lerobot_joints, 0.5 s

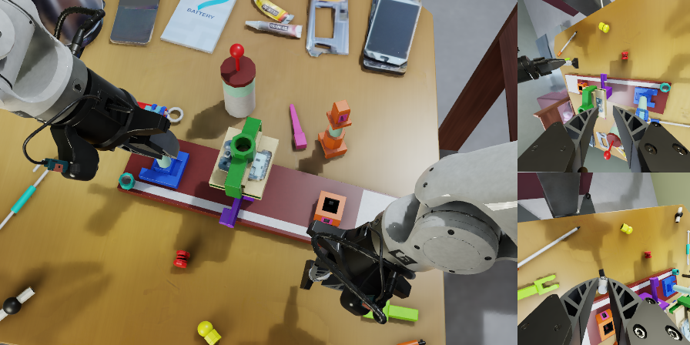R joints 28 -65 -62 -120 16 -7 14, 277 -27 101, -9 44 -90, 36 85 38, 15. L joints -18 -18 27 -107 35 -58 -23, 383 193 209, 6 -49 -87, 20 86 -47, 33. Camera 92 42 834, 40 4 -91, 11 -99 0
{"right_j1.pos": 27.6, "right_j2.pos": -64.5, "right_j3.pos": -62.1, "right_j4.pos": -119.8, "right_j5.pos": 15.6, "right_j6.pos": -7.0, "right_j7.pos": 14.0, "right_grip.pos": 16, "left_j1.pos": -18.1, "left_j2.pos": -18.5, "left_j3.pos": 27.1, "left_j4.pos": -107.0, "left_j5.pos": 35.4, "left_j6.pos": -58.0, "left_j7.pos": -22.7, "left_grip.pos": 36}

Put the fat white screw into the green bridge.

{"right_j1.pos": 25.9, "right_j2.pos": -49.7, "right_j3.pos": -69.7, "right_j4.pos": -123.6, "right_j5.pos": -6.6, "right_j6.pos": -8.1, "right_j7.pos": -6.8, "right_grip.pos": 0, "left_j1.pos": -4.9, "left_j2.pos": -11.1, "left_j3.pos": 26.2, "left_j4.pos": -108.7, "left_j5.pos": 57.3, "left_j6.pos": -47.3, "left_j7.pos": 12.7, "left_grip.pos": 29}
